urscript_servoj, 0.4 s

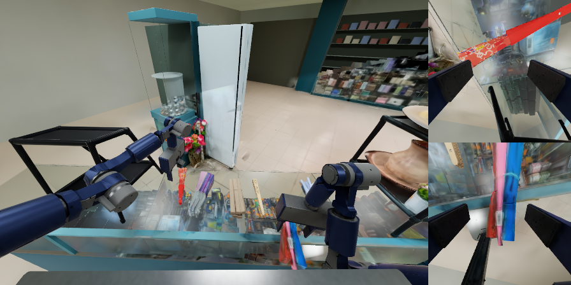R joints -73 90 90 -134 0 150 13, 358 -284 91, 3 0 -100, -22 -98 -1, 85. L joints -152 -110 122 -32 -12 94 75, 647 204 87, 7 11 -99, -95 31 -3, 85. Torso joints 646. Base. Camera 111 0 658, 82 0 -58, 0 -100 0
servoj([-1.2690, 1.5684, 1.5733, -2.3469, 0.0033, 2.6165, 0.2234]) # right
rq_move(3) # right
servoj([-2.6519, -1.9190, 2.1338, -0.5600, -0.2122, 1.6412, 1.3031]) # left
rq_move(3) # left
set_torso([0.646])
set_base([0.000, 0.000, 0.0000])

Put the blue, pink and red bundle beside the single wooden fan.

servoj([-1.3429, 1.5460, 1.6140, -2.2945, 0.0243, 2.5334, 0.2052]) # right
rq_move(1) # right
rq_move(1) # left
set_base([0.000, 0.000, 0.0007])
